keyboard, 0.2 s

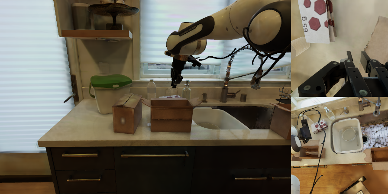R 169 220 920, -11 96 27, 18 29 -94, 23. Camera 434, 0 30 95, 100 0 0

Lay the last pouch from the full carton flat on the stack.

> a9 r18 s51 k6 e4 l1
